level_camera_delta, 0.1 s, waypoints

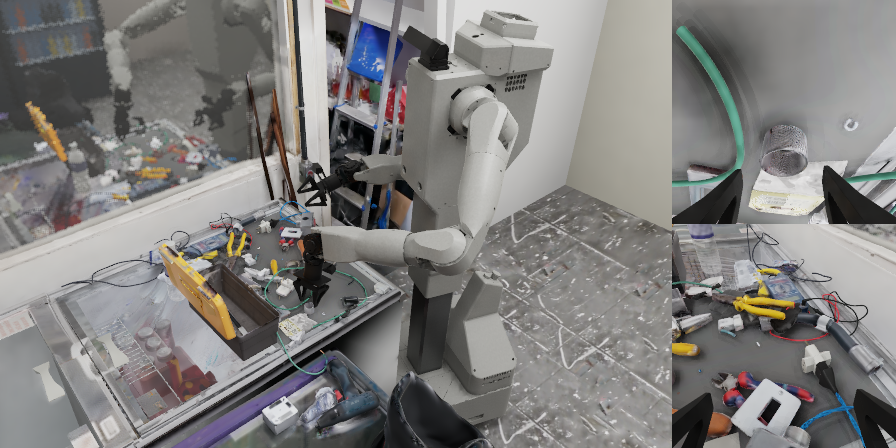R -118 1159 1869, -88 34 -33, -35 0 94, 89. L -86 1272 1425, -13 97 -18, 82 0 -58, 51. Camera 1307, 0 56 83, 100 0 0

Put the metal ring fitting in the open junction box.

R500502501500500500499 L499510498500501500499
